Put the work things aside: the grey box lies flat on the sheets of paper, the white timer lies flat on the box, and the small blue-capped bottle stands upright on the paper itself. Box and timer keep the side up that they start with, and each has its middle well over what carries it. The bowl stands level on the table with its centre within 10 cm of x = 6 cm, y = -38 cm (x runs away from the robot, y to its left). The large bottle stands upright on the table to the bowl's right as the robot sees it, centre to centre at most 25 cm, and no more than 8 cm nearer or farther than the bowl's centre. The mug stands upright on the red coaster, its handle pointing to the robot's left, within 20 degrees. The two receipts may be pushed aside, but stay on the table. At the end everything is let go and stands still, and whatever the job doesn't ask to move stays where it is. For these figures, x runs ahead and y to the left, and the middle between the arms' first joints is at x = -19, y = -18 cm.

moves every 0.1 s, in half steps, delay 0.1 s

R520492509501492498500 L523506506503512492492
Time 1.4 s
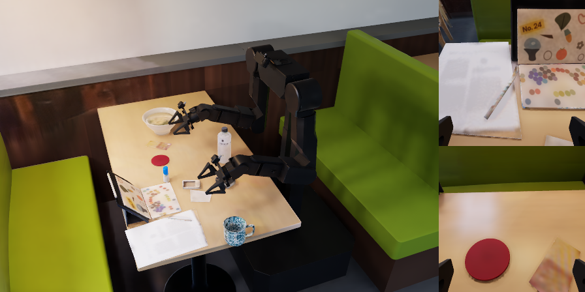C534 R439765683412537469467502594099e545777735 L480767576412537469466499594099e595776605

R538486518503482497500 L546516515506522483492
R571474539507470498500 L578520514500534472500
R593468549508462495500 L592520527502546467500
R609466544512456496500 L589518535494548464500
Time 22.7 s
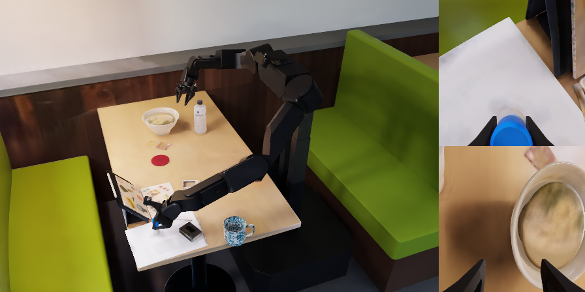C534 R447766747469582452418452470045e526715800 L435790542443582509517500599024e532728557

L503510503
L502508505
L503508503
L501506504
L499504502
L501504503
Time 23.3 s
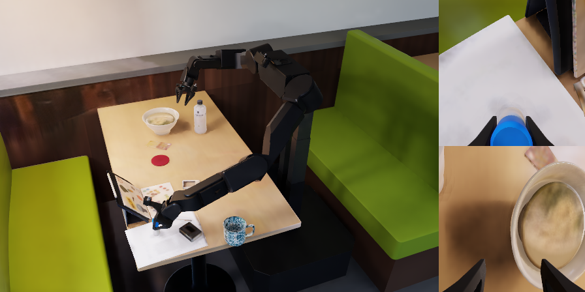C534 R447766747469582452418452470045e526715800 L434790542444582509517500599024e532727557

L502504501
hold
L502504501
L504504501
L503504499
L502502501
L503502499
L502502501
hold
R491518488 L502502501500500500534
R485538477 L502502501500500500534
R477554470 L502500501500502500530
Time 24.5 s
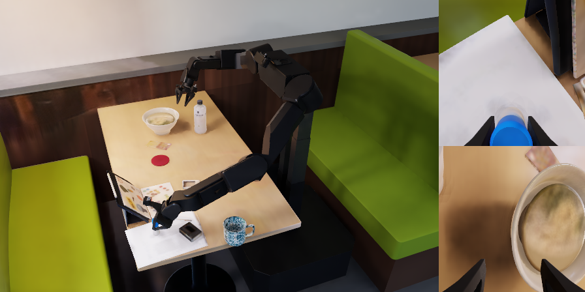C534 R446769744470582452419451468045e524717799 L435792542445583510517500599048e532728557

R476560472 L494488498499502502510
R476554478 L498460493
R479546482 L503436492
R483528494499504497481 L497392497500500511535
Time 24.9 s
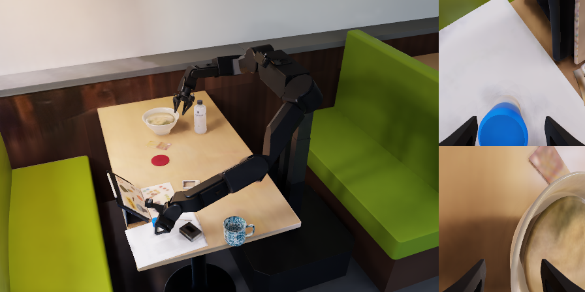C534 R443778738470582452419451468045e521722795 L437791543448585510517499599057e534729557

R490514503499504497481 L503378497498500510535
R492504510500504500491 L517404547496498501521
R493502508 L528436598496496488500
R495504507501504498475 L533468642498500487500
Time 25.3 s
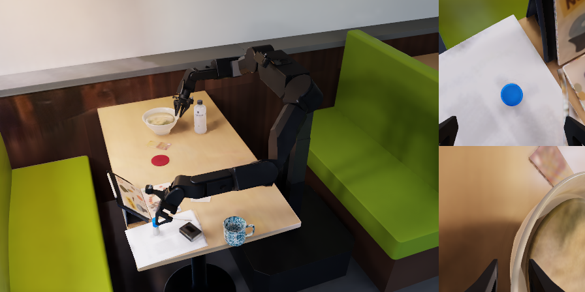C534 R442780737470582451418452469025e519724794 L444774546455589504509501600090e542734555

R495506507501502498475 L530474651498500487500
R494502504500502500489 L532476646498500487500
R496502505502502501495 L532480640498498487500
R497500503502502501495 L537498637498498482500e477482498
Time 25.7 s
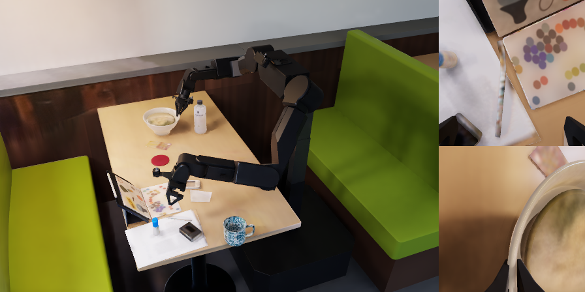C534 R442780738470582451418452469006e519724794 L452773572470595500502500600090e543741560

R497500503502502501495 L538508640501498481500e459428466
R497500503 L546512613489500479500
L538508606492500480500
R497482501 L540526617499500480500e429450521
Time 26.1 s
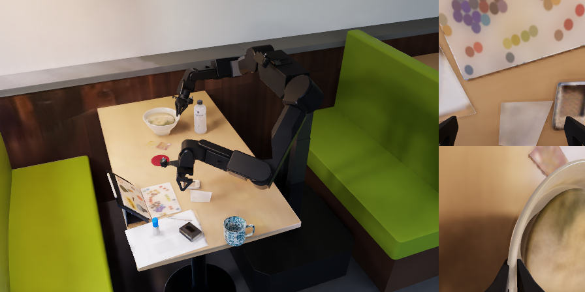C534 R442780738470582452418452469006e519724794 L461779597487599501493498600090e534735560

R498464499 L536532617496502482500
R498448499 L528524591499502485500
R494434493496496505495 L519518569502502490500
R486438491497496509495e494470511 L506504530
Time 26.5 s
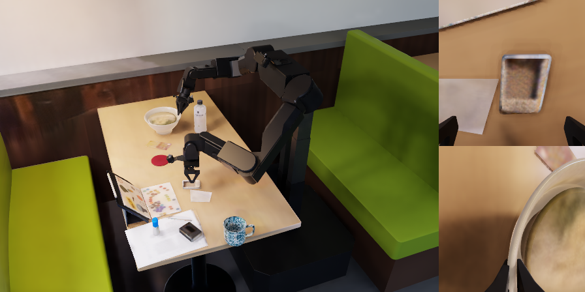C534 R444779740475585454414458470006e519724794 L468786617499600500491500600090e524731566

R479444492497496514495e494472511 L497494508e487484500
R479454492500496513495 L494490500e491484495
R487464489498496510495 L493490495
R483464487496496511495 L496492499
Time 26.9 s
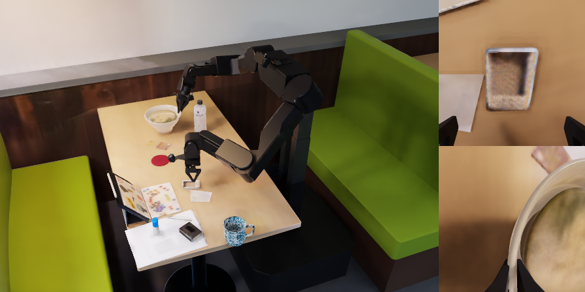C534 R444776740474585455414458470006e519722795 L468786618500600500492500600090e522730568

R484462486496496511495 L496494499
R488468493499498508495 L496494501
R489478500500498506495 L498494499
R494488500
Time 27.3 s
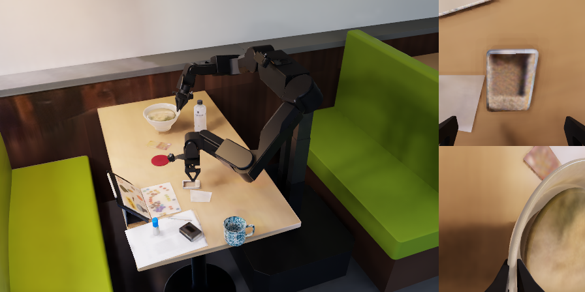C534 R442772739471583453417453469006e519721795 L468785618500600500492500600090e522729567

R498496499
hold
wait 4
R509482482498496499495
R519460466498490499495
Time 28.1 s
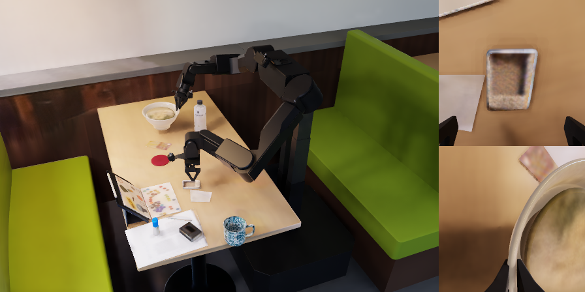C534 R442771738472584454417455468006e518720795 L468785618499600500492500600090e522729567

R527436444497482503495
R527422438498480506495e481464506
R536424437498476506495e479450510
R546436449505474504495
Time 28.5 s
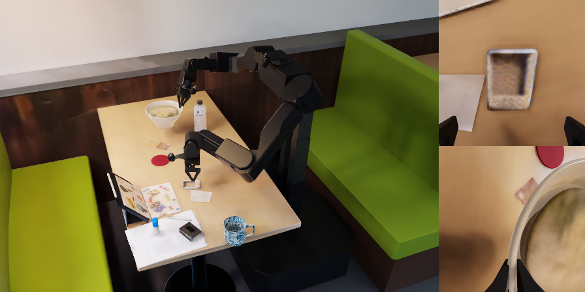C534 R449757726478582447423453458006e515717795 L468785618500600500492500600090e522729567

R557456449504474501495
R570462436498470499495e486452508
R580478444498468499495e493438514
R590492465506464500495
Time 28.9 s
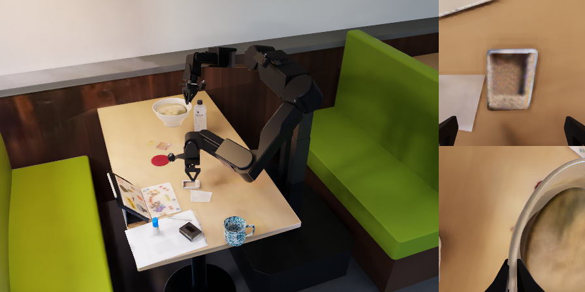C534 R463748714489582443433452444006e513710797 L468785618500600500492500600090e522729567

R590516469504468499495
R598526466499466497495e508478507
R599546479499470496495e515472512
R604566500507472492495
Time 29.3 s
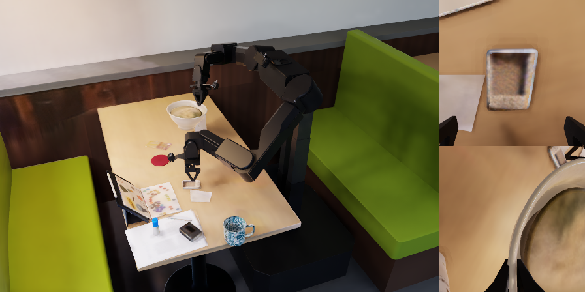C534 R476749708497581441448449432006e514704798 L468785618500600500492500600090e522729567

R595580507505476491495
R591582508502480490495
R583584518503484491495
R578586520502486488495
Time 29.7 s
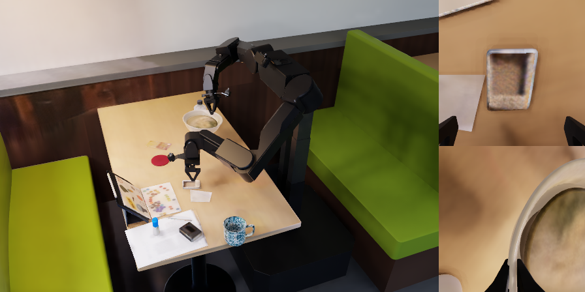C534 R492764709505582443462449423006e517700800 L468785618500600500492500600090e522729567

R563584514503490486495
R547582511502496488495
R522566504499502491495
R515552506501504492495
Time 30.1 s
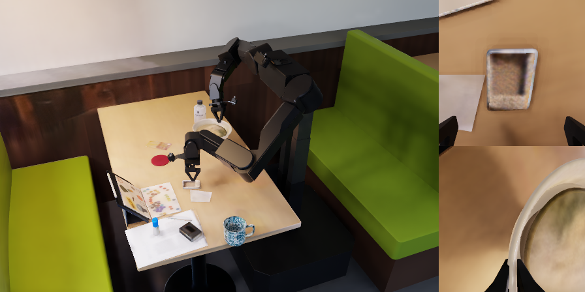C534 R499776711511582444466451420006e518703800 L468785618500600500492500600090e522729567

R514538507503504492495
R512522502501504492495
R510516502500504494495
R508514503499504496495
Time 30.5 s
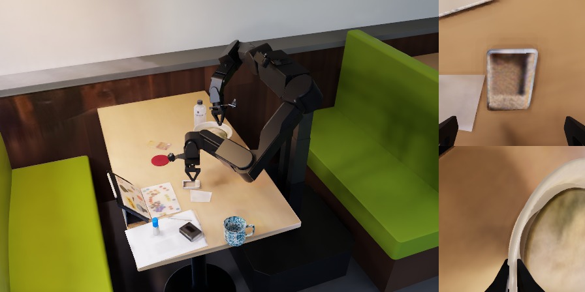C534 R500779712512583446465452419006e519706800 L468785618500600500492500600090e522729567

R508514501499504496495
R509516503500504494495
R509514503500502494495
R508508503
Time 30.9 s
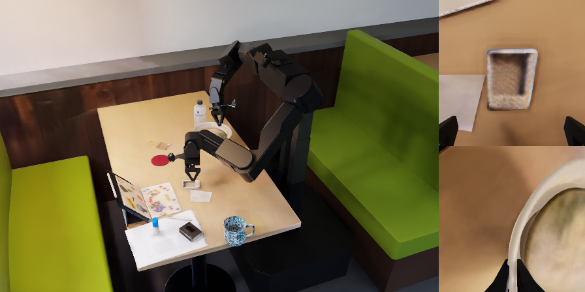C534 R499780711512583445464452420006e519706800 L468785618500600500492500600090e522729567

R508504501
R506504502
hold
hold
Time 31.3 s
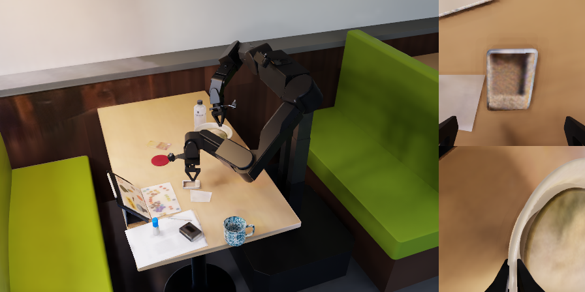C534 R500780712513583445463452420006e519706800 L468785618500600500492500600090e522729567

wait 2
R500500500500500500535 L494520498500506500500
R500500500500500500535 L489540496500512500500
R502504505503500499526 L494558493499508497500
R503502503503500499506 L502574490e494504511
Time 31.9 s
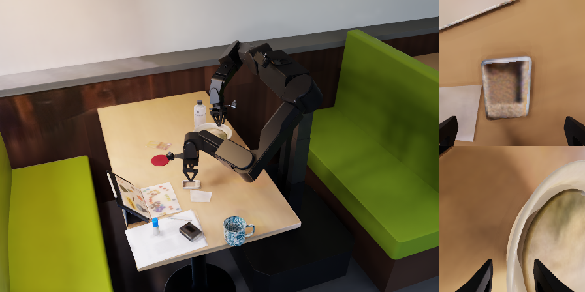C534 R500780711512582444464451421036e519706800 L466787618496600500500500600090e522729567

R498482516 L508572496500498494500e490500511
R494458528 L500556489493500495500
R477432539513510494500 L491524495498498499484
R461414530518520485500 L497514501499498497484
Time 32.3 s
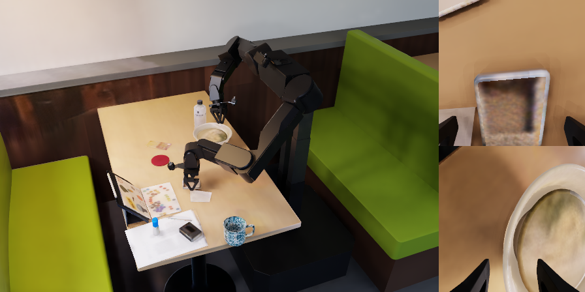C534 R500773715515583446456457421039e518698801 L466798617498600500500500600084e522730569

R435402497511532493500 L500508500501498498491e489486502
R415398482509544499500 L499508502e487482502
R416418478502538507500 L493502491
R428446487499530508500 L495502496
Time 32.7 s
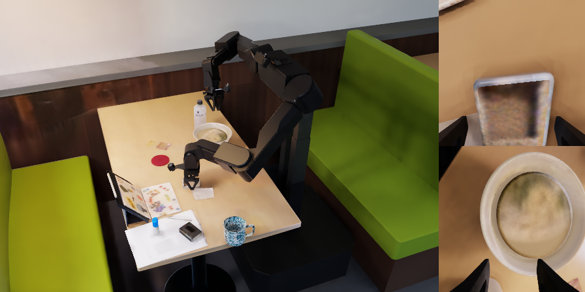C534 R489753712506585447436463433039e516692801 L467799617499600501500499600074e520728569

R465478502503518499500 L497506497498498499460
R476492506501506503500 L498504499500500500460
R485500512 L499502502500500500460
R488502510 L500502500500500500460
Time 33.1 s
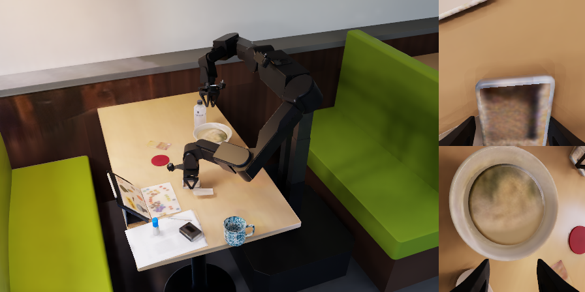C534 R487751711504584446431463438039e515693801 L466799617499600500500500600060e520728569

R487502512 L502504501500500500460
R488502510 L502504501
R490500509
R497500503
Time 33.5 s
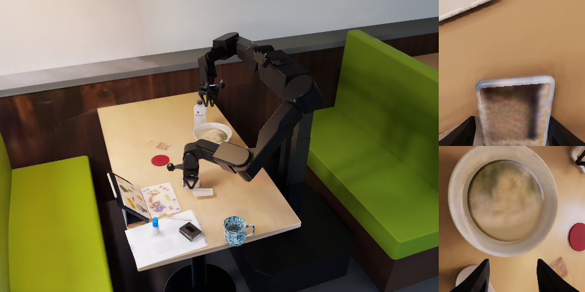C534 R485751712503585447430464438039e515692801 L466799617499600500500500600060e520728569

hold
L503486499
L503468499
L501454503e486458486
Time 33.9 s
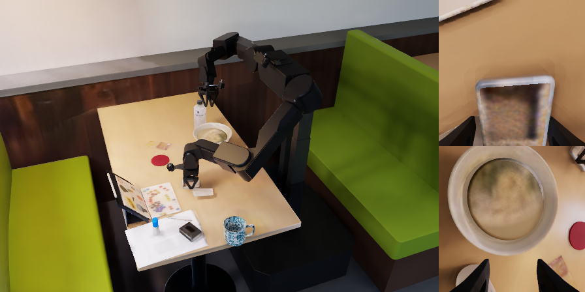C534 R485751712503585447430464438039e515692801 L467799616501600499498501600059e519726569

L496440505501502503460e485448484
L490452498498506506460
L497476501502504505460
L506492502
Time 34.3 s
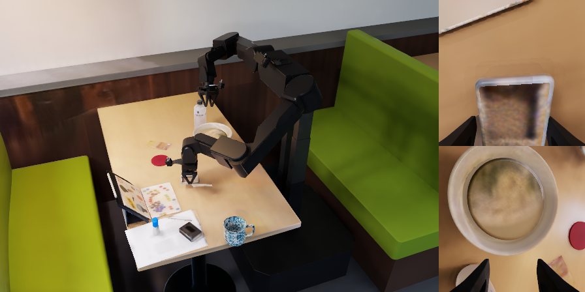C534 R485751712503585447430464438039e515692801 L465792616499600499498501600059e517721568

L509494503
L508496507
L508496507
L505496504
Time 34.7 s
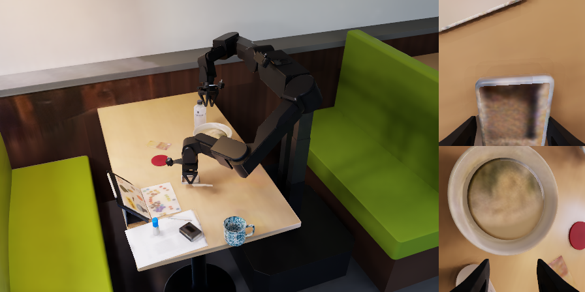C534 R485751712503585447430464438039e515692801 L466792617500600499499501600059e517721567

L500494500
L497496501
hold
hold
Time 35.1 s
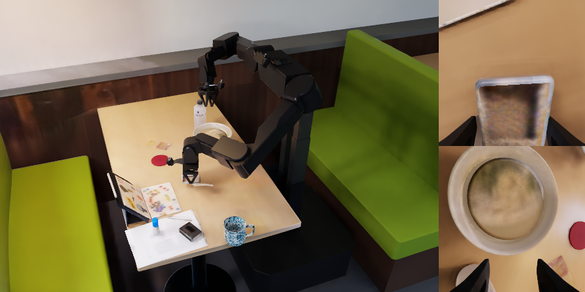C534 R485751712503585447430464438039e515692801 L466791617499600500499500600058e519720565

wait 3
L501498473500508500490
L502496448500516500490
L502492394496524499490
L500486366496530501490e545438429
L497484346495528502490
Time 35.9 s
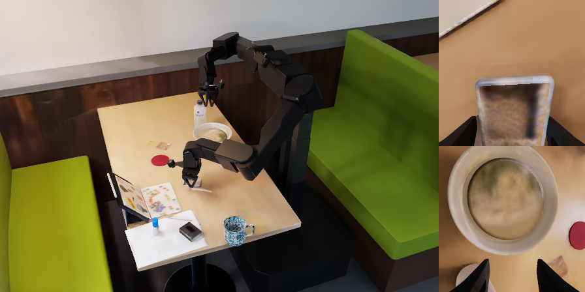C534 R485751712503585447430464438039e515692801 L468790605499600503522497597058e525716558

L498488337494530500490
L500494336494528500490
L498492337492528499490
L498490331491528501490
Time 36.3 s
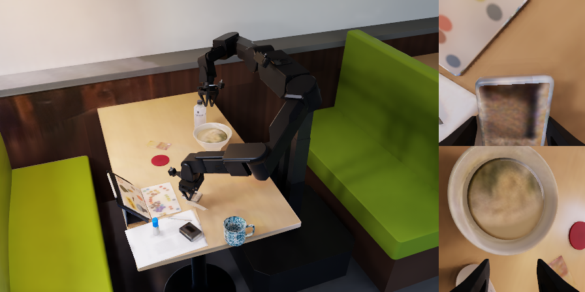C534 R485751712503585447430464438039e515692801 L470788579500600504551497586058e533705548

L496488330493526502490
L500492338492522499490
L499498346489518500490e493490502
L498518389492508499490e485508512
